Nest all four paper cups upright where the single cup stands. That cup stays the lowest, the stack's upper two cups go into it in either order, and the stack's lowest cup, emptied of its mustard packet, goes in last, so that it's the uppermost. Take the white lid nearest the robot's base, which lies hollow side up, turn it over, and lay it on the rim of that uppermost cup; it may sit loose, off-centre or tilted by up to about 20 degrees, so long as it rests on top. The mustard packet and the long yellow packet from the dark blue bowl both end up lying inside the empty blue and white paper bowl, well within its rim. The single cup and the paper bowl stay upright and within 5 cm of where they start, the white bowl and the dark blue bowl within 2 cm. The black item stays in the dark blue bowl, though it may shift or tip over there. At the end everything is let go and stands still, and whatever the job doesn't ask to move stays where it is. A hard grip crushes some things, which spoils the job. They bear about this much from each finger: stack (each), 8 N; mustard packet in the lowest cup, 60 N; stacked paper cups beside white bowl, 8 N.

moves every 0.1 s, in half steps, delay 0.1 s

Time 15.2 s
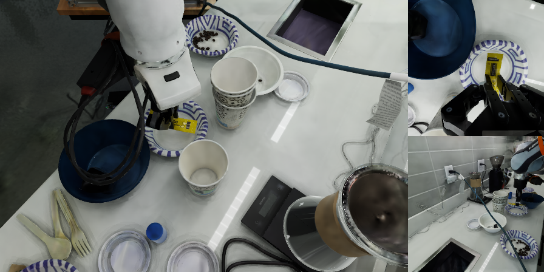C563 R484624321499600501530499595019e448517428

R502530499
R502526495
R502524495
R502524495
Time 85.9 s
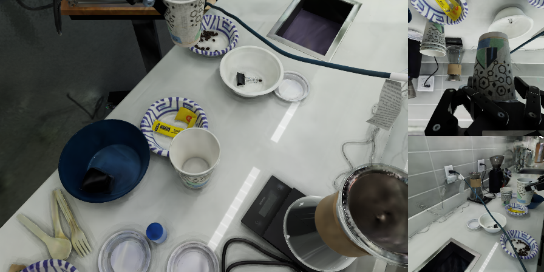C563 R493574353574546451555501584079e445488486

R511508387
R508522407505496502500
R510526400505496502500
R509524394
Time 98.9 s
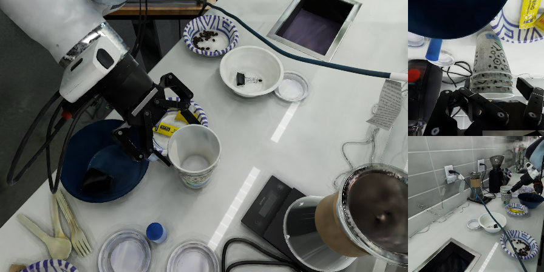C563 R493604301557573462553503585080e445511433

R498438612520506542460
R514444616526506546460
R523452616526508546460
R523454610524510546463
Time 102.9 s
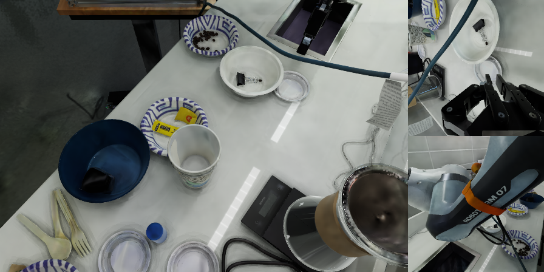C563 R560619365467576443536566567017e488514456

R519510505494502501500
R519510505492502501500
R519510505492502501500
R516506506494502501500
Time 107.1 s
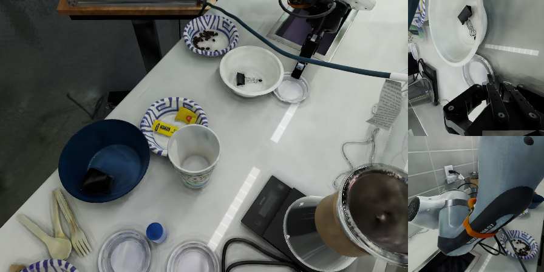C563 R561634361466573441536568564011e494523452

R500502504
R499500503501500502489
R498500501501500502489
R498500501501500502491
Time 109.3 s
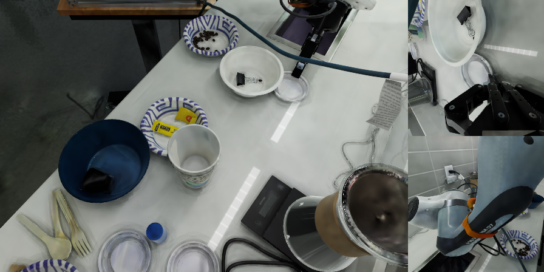C563 R562633363466574442536567565007e495523452

R583428521513516490493
R592402533517524484493
R595386540520530481493
R578382541521534478493
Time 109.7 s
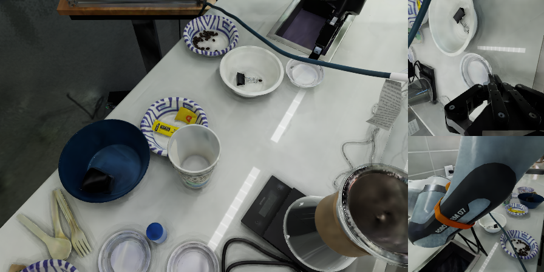C563 R572621369465581453547559565007e496524453

R563386541522534475493
R529400531521534474493
R499412522522534471493
R461420515522534469493
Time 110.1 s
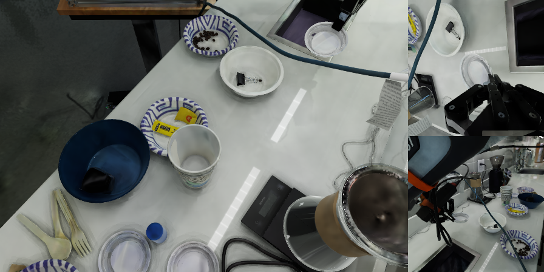C563 R578604377470591472567540563007e493520453

R432422514520536465493
R414428517516534467493
R406436520513532469493
R414450523510528472493
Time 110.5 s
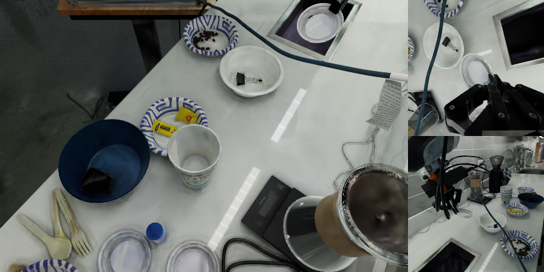C563 R568593377482598488580522556007e482511453

R413456526508530473493
R412458524509530470493
R418462522506528473493
R411464516506530469493
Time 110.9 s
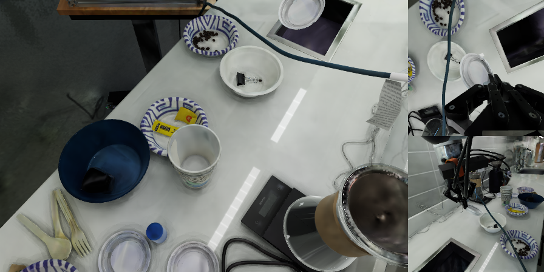C563 R557587380493600498589507545007e469501458

R407466511506530467493
R416474507505526470493
R409480500502526469493
R404486495501530467493
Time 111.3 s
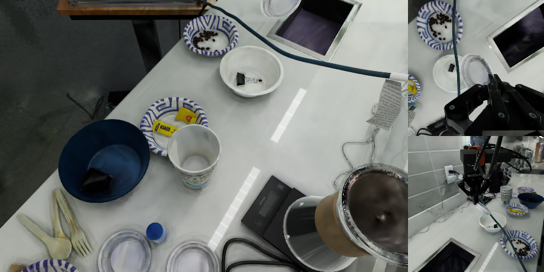C563 R546583381509600504594491533007e459495464

R422492496500524474493
R417500490498526470493
R416506486497530467493
R407516476495534463493
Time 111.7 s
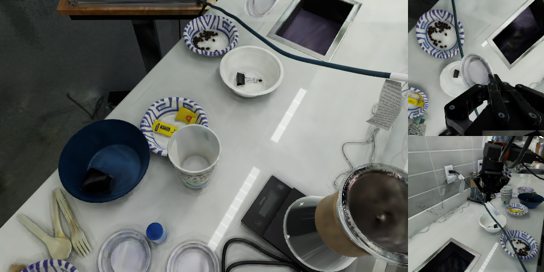C563 R536584380524597505595475520007e451491471

R397524472494536461493
R417518479495528472493
R419520478493530473493
R422520475494532470493
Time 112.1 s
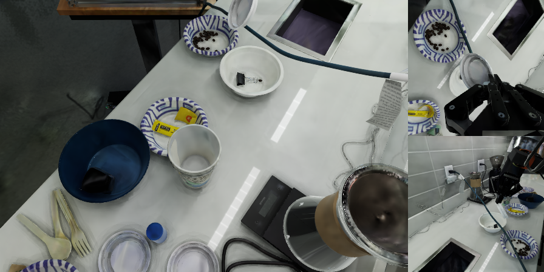C563 R525588377538592502592462508007e446489475

R434516478494526475493
R422520475493528473493
R418522470492532471493
R431516475492528475493
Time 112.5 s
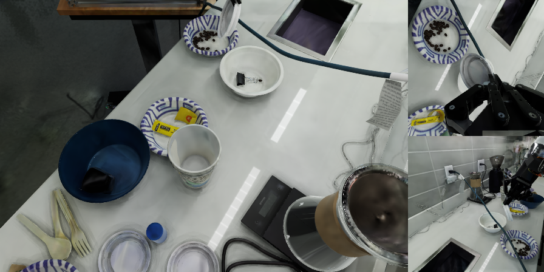C563 R515592373554584495584446495007e442489478

R424520474491528473493
R422522470491532469493
R419528467489534463493
R413532465489534463493
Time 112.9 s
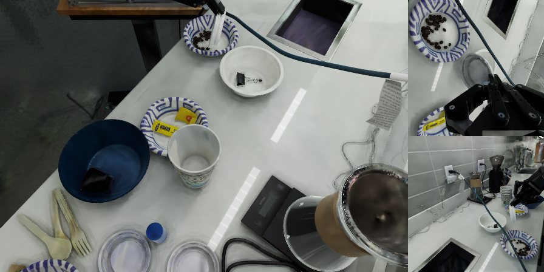C563 R507596369568572485570431485007e440489478

R419536467486534462493
R427536466484532463493
R437540468484528461493
R445540469484526461493
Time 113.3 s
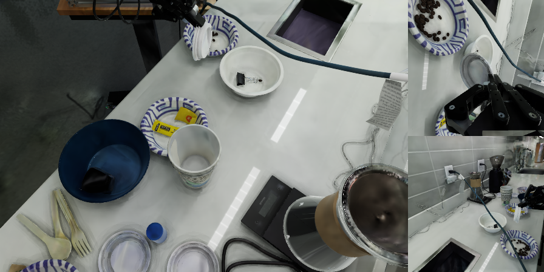C563 R499599365577556470553417482007e439489475

R458532477489518474493
R462530477490516476493
R469526478490516476493
R470526480490516476493
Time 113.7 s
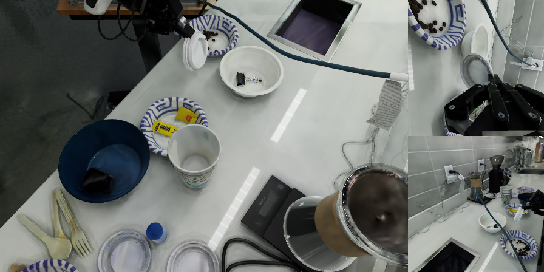C563 R495603362582539459536408484007e440490469

R470526487493512483493
R471524488495510487493
R474520489495510487493
R474520489494510485493
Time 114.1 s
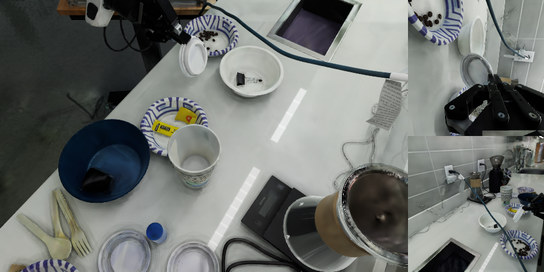C563 R493605360583530453527405487007e441492464

R473522492494510485493
R471526493494510485493
R473524494497510488493
R479520496499508494493
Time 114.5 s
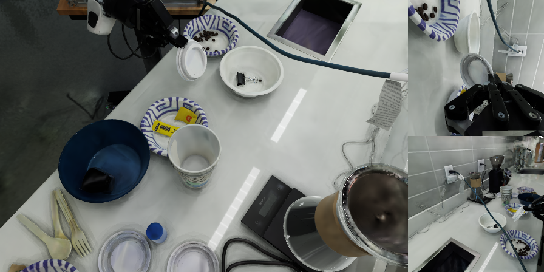C563 R491606359583522449519402489007e442493460

R482516499
R487510501
R487508501
R486508502
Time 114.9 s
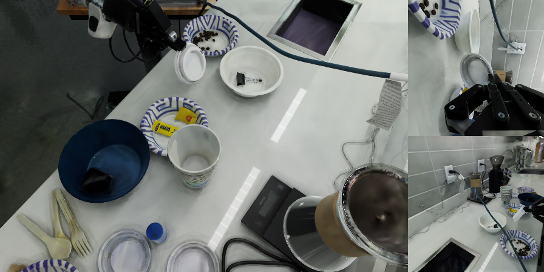C563 R490607358583521448518402489007e442494458

R488508503
R493506503
R497504503
hold
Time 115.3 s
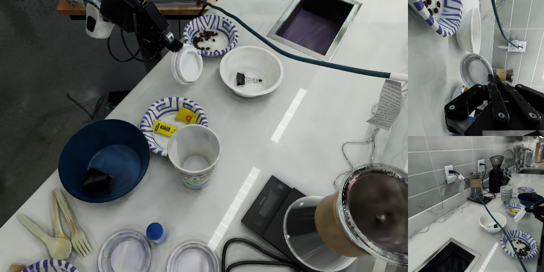C563 R489608359582521447518402488006e442494458

hold
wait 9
R501516497
R503532497
R502546495
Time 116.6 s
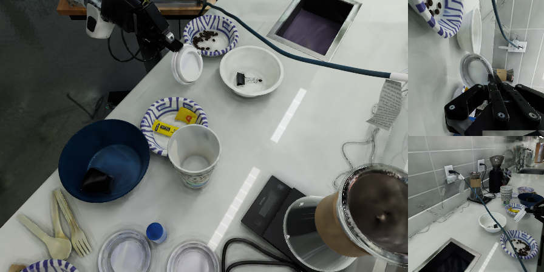C563 R489610359583521448518402488006e443495456

R502556490
R500542485
R501526482
R497514484497502499514
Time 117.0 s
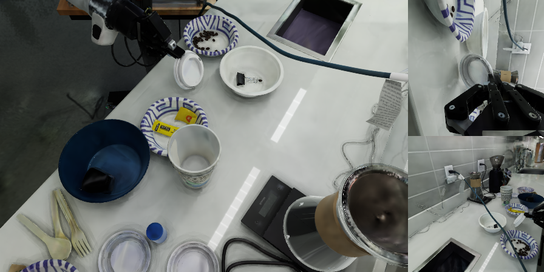C563 R489616360583522448518402488006e444497453

R494508485498502501506
R486514493508502514519
R481514497518502527510
R484512498525500539511
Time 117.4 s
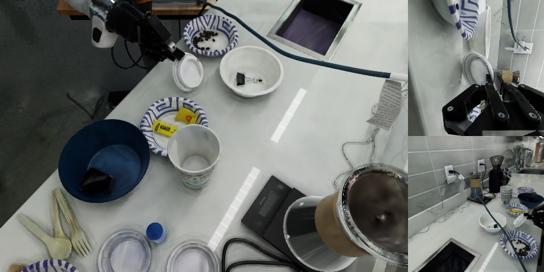C563 R487620360581530449525404485025e445496454

R491496499529500542500
R493486499529502542500
R494484501529502542500
R494488501526504537508
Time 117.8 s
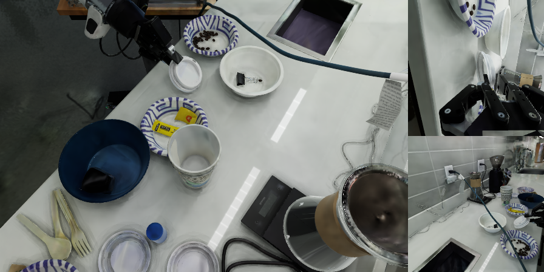C563 R486621360573553456545415473026e445494459

R493490499522504532508
R490494498519506529507
R488498498519506529500
R487498499519502533500
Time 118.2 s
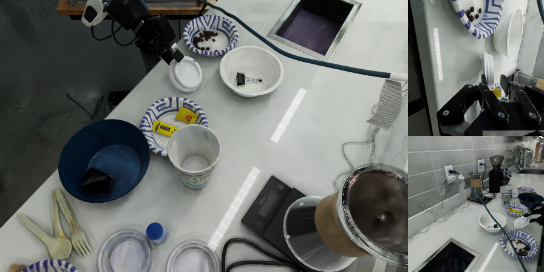C563 R485622362564567462557426466034e445492463

R485496500517500540500
R484490498507494543500
R486486497496488543500
R491482495491486536540
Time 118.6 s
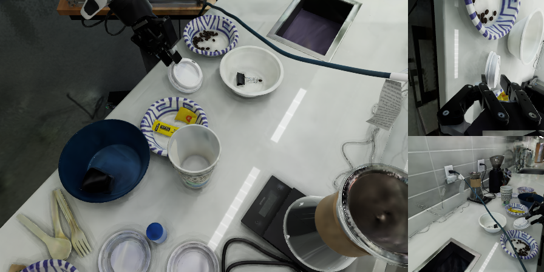C563 R483623363551580469574441468035e446492465

R493482494489486531540
R497482497489486526540
R497482499489488524540
R502482499486484528533
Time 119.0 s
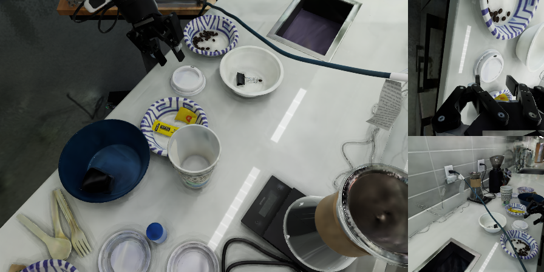C563 R483623362544585471583449478064e447492466

R506480499485482530523
R513478501482478534514
R519478498480476535505
R521478498480476535500
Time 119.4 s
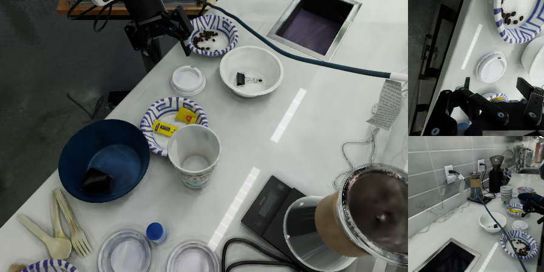C563 R485623363534590471593463494087e447492466

R521478498479476533500
R516480497481480528500
R514480496482482523500
R513482495483484520500
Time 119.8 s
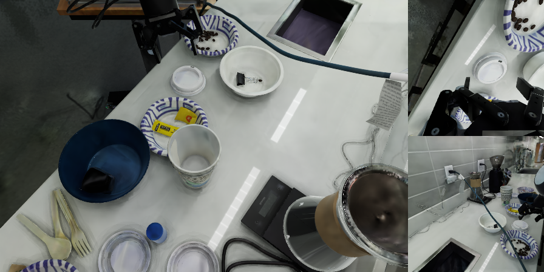C563 R487623363522593469597480510087e448492467

R512482493483484520500
R511486491482480523500
R511490489479476526500
R511490491483484516500
